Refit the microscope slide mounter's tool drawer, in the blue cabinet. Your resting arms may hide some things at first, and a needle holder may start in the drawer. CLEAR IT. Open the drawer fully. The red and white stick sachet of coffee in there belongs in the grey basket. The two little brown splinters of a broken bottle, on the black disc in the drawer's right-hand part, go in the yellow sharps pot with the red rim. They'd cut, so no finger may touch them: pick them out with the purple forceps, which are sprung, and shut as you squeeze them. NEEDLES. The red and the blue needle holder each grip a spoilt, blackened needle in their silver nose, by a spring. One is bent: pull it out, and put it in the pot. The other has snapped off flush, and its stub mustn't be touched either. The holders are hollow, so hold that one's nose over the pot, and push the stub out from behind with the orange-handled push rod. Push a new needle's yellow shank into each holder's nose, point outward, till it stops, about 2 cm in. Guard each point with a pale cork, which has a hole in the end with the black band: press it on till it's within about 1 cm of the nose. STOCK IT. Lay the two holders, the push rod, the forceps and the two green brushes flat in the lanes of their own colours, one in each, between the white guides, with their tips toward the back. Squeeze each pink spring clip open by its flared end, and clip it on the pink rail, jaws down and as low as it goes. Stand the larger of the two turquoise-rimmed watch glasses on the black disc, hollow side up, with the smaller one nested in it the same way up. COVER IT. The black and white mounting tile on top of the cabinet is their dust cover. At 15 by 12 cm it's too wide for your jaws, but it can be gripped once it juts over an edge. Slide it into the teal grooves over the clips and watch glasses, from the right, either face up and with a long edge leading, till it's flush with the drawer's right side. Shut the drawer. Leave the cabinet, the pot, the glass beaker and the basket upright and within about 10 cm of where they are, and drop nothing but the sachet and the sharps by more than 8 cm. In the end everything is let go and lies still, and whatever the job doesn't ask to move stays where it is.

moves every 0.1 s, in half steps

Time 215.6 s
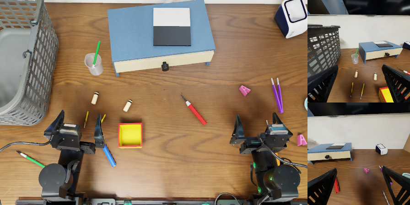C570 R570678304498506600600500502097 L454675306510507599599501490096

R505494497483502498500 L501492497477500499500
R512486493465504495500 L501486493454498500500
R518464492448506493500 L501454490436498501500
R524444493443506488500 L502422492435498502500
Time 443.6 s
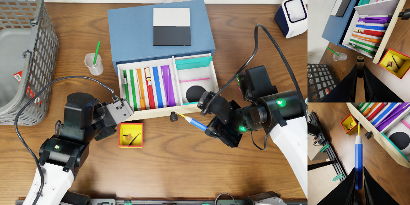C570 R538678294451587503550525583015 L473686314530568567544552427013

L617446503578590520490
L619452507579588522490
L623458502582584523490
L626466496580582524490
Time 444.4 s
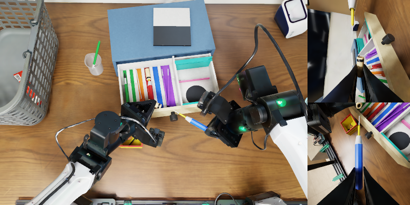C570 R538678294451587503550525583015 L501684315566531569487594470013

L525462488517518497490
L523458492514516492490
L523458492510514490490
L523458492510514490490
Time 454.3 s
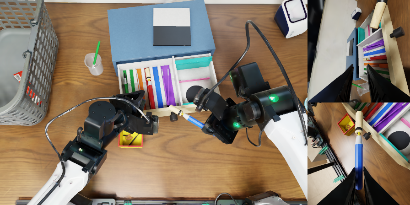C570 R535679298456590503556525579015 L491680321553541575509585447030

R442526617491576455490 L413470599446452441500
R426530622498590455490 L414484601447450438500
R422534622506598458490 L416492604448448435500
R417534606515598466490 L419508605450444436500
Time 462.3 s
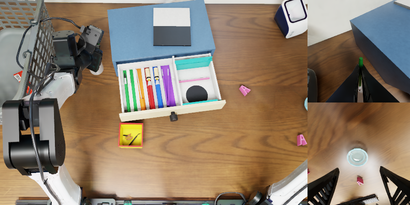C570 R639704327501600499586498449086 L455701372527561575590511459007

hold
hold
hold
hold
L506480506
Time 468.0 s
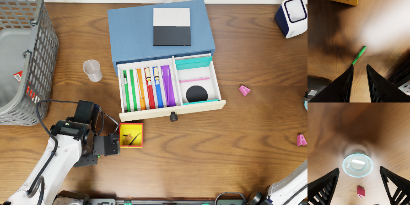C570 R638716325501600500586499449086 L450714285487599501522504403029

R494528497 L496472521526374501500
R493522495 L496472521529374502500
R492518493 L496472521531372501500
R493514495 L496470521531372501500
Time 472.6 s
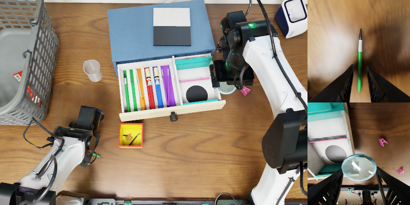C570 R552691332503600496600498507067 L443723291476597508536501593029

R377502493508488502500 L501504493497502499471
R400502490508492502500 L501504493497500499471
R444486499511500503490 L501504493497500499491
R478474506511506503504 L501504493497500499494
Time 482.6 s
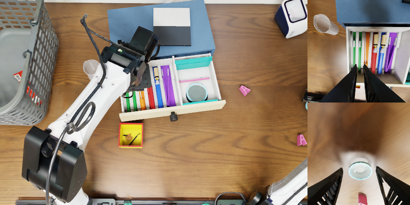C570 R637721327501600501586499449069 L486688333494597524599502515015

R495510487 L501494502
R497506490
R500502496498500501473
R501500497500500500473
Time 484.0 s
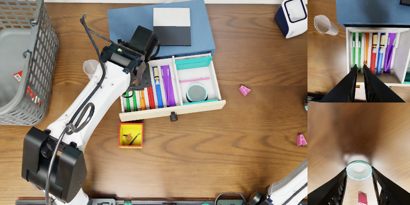C570 R635721324498600497586500449049 L486687333495597524599502515015

R447390528503490498490
R420362558511482491504
R385352569516476488500
R368356567519474489490
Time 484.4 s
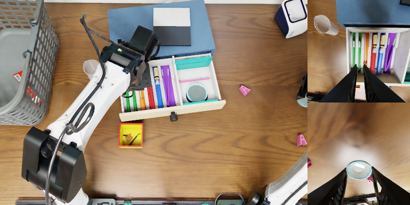C570 R621707327498600493592500460049 L486687333495597524599502515015

R362370545516476491490
R358382529513478495504
R351396524513478495500
R344406524516476496490
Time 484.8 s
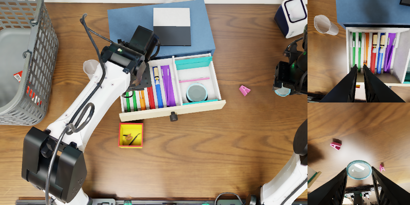C570 R596694331500600493597499477049 L486687333495597524599502515015

R337424525514476497490
R334438522515476498504
R332458523513476499500
R331468521512478500490
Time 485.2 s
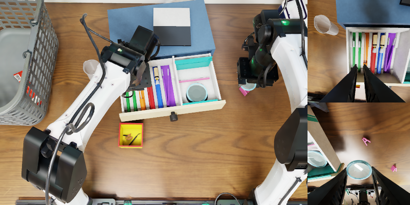C570 R569690333502600496600498496049 L486687333495597524599502515015

R332480516513478502490
R334498506508480502504
R360512496503484501500
R382510498504488503490
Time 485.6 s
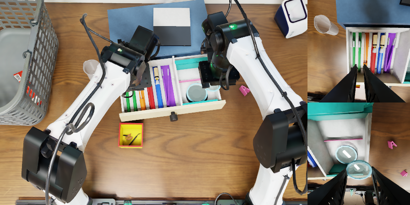C570 R544691332503600496599498512049 L486687333495597524599502515015

R429496503506496503490
R461488508509502504504
R478484510507504505500
R484484509506504503490
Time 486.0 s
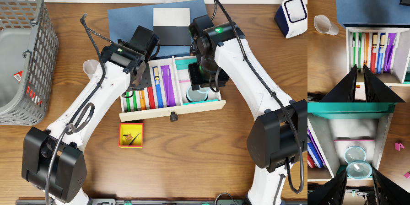C570 R539692332503600497599498514049 L486687333495597524599502515015

R484484509506504503490
R484484509506504503504
R485486506
R488490502504500503490
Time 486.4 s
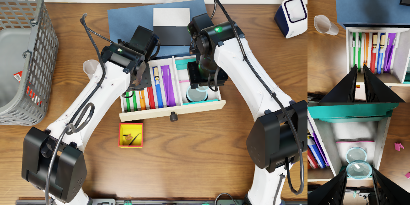C570 R538691333502600499599498512049 L486687333495597524599502515015

R494492501
R496494500501500502504
R498494501
R497496499
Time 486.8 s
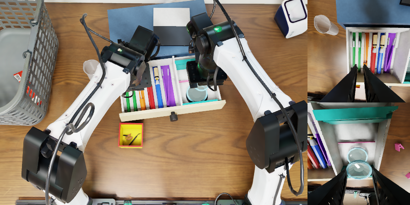C570 R537690333502600500599498512049 L486687333495597524599502515015

R499498498500500500490
hold
R501500497500500500504
hold
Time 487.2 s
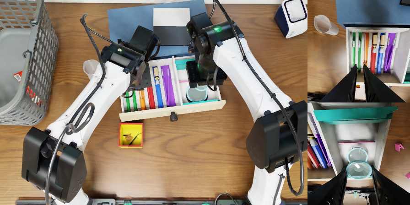C570 R537690333502600500599498512049 L486687333495597524599502515015

hold
R496514493500500500490
R492530486
R495548482497500499504
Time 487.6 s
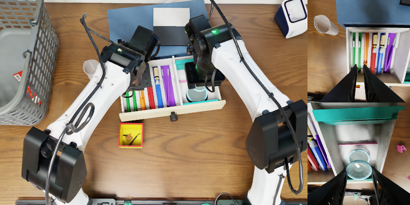C570 R536694333501600500599498512049 L486687333495597524599502515015

R499550482
R503538489500500500490
R504528491
R506522490497500499504
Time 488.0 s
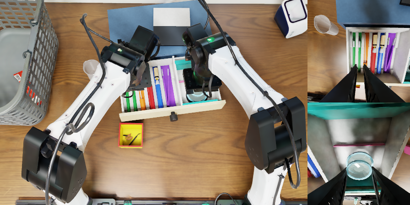C570 R536700332502600500599498512049 L486687333495597524599502515015

R504520491
R502516492
R504512491499500498490
R504510491
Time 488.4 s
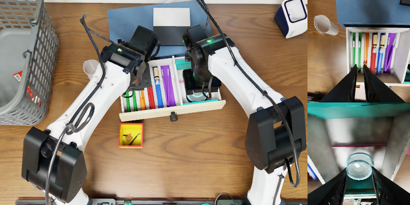C570 R536701332501600500599498512049 L486687333495597524599502515015

R504508491497500499504
R502506492
R503504494
R503504494497500499490
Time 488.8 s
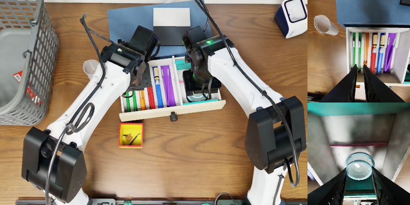C570 R536702332502600500599498512049 L486687333495597524599502515015

R503502496
R503500496500500500514
R502500499500500500512
R500498500502500499507
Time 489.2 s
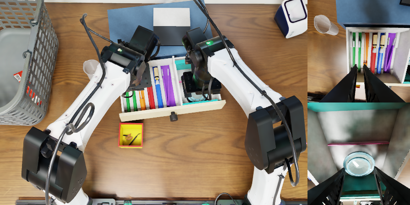C570 R536703331502600499599498512060 L486687333495597524599502515015

R499496503
R499496503
R498496501
R498496501
hold
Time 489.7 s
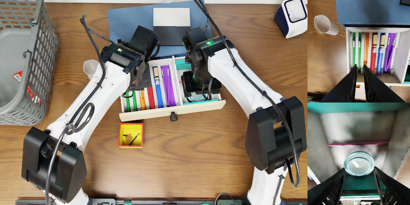C570 R536702331502600499599498512060 L486687333495597524599502515015

hold
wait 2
R500474500
R500448500
R508412507502498508492
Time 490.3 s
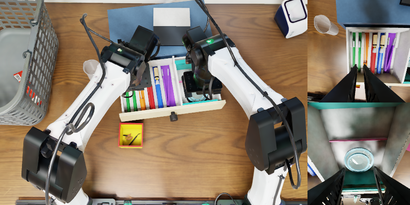C570 R536699330503600497599498512058 L486687333495597524599502515015

R513388518508496514492
R559416524518480540500
R605454528525466564500
R639496518538452568500
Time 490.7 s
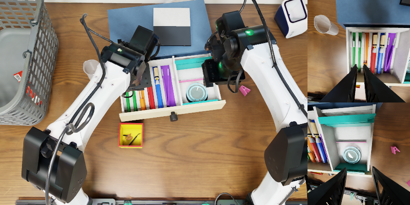C570 R550687334484598510598515516053 L486687333495597524599502515015

R628524508551440566500
R603550504565434555500
R591562511578434548500
R584568499586440534500
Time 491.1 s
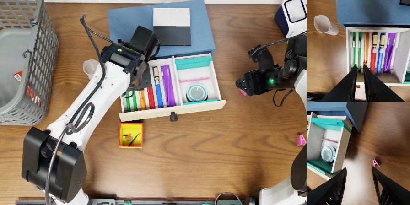C570 R574696338457583537586525544053 L486687333495597524599502515015

R583568488593446523500
R561556470581456514500
R543544462569462509500
R511526471543472508500
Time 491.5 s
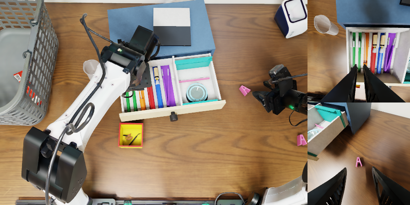C570 R588705334447562559577505564053 L486687333495597524599502515015

R497514483525480509500
R489506492512486509500
R495508496507492508500
R499512494502496508500
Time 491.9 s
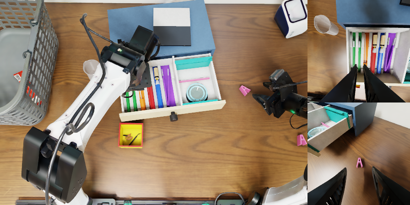C570 R587705334443557560573500569053 L486687333495597524599502515015

R499514494500496509500
R500512496499498507500
R501508497
hold
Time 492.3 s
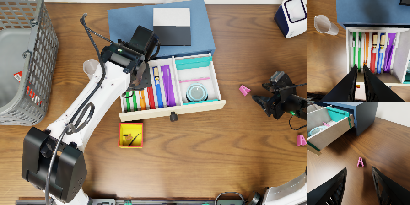C570 R587706333441555559572501570053 L486687333495597524599502515015

hold
hold
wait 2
R492528511
R483556523
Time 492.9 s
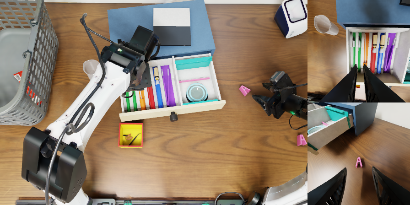C570 R588708335442553561572498570053 L486687333495597524599502515015

R475566521495502503500
R468560509490504506500
R473544508490504503500
R480538509492504502500
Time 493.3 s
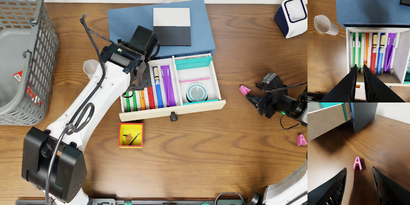C570 R585716338441552562572499570053 L486687333495597524599502515015

R480540509491504500500
R480540509491504500500
R484530504491504500500
R488520500491504500500
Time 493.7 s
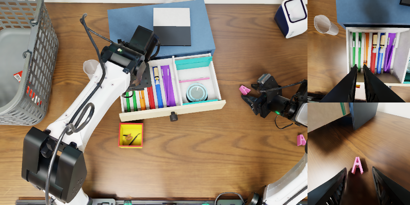C570 R583721339441552561572500569053 L486687333495597524599502515015

R493510499493502499500
R494508501495502498500
R494508501495502498500
R494508501495502498500
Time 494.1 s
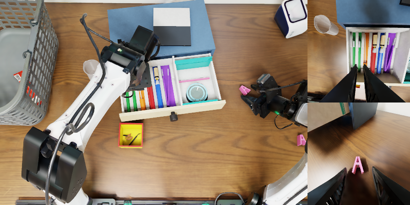C570 R583721339441553561573501569053 L486687333495597524599502515015

R494508501
R496506500
R497506499496502497460
R501506497496502497460
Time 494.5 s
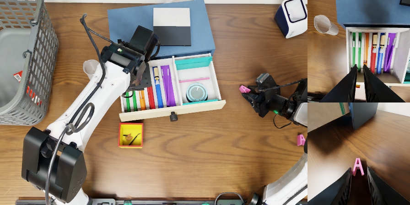C570 R582721340441553561573501569024 L486687333495597524599502515015

R501506497496500497468
R500506496497500499485
R501504497499500498487
R501504497499500498487
R501504497499500498487
R501504497
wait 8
R496466500493502504490
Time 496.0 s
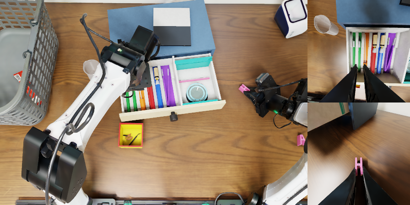C570 R582721339441554561573502569014 L486687333495597524599502515015

R495430503488506507490
R482388521470518519490
R477350554461528529490
R468318573456540536490
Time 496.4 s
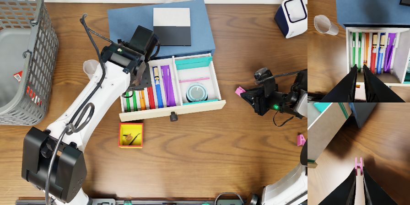C570 R577713336439564546576530558013 L486687333495597524599502515015

R459312566449550540490
R446314539438558541490
R441314522436562541490
R439324514434566534490
